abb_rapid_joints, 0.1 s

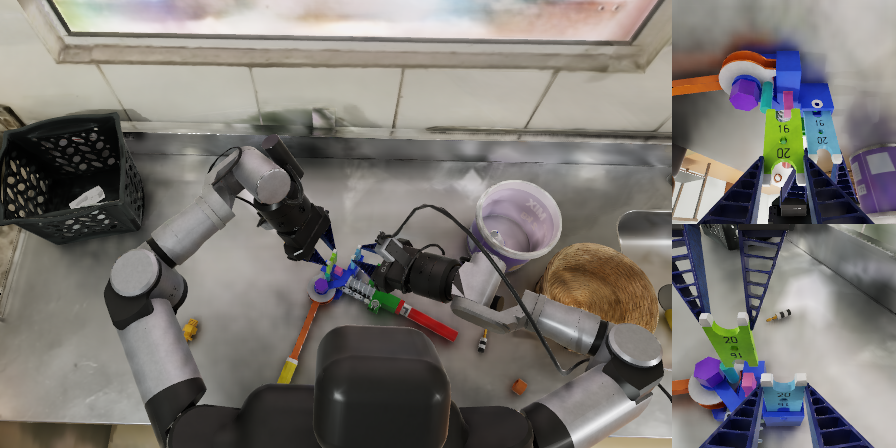R joints -54 -73 60 -123 112 -20 93, 403 -26 110, 41 78 -46, 89 -46 1, 36. L joints -83 51 -56 -78 113 86 -20, 388 44 138, -20 -42 -89, 90 -44 0, 36. Camera 7 32 1181, 40 0 -92, 3 -100 1
T_ROB_R: MoveAbsJ [-53.7,-72.7,59.7,-122.8,111.8,-19.7,93.4], vmax, fine, tool0;
T_ROB_R: g_MoveTo 35.8;
T_ROB_L: MoveAbsJ [-83.1,50.8,-56.4,-77.6,112.8,86.5,-20.4], vmax, fine, tool0;
T_ROB_L: g_MoveTo 35.6;

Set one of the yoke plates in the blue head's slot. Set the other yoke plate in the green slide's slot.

T_ROB_R: MoveAbsJ [-53.8,-72.7,59.8,-122.7,111.6,-19.6,93.2], vmax, fine, tool0;
T_ROB_R: g_MoveTo 0.0;
T_ROB_L: MoveAbsJ [-83.0,50.7,-56.8,-77.6,112.7,86.7,-20.3], vmax, fine, tool0;
T_ROB_L: g_MoveTo 0.0;
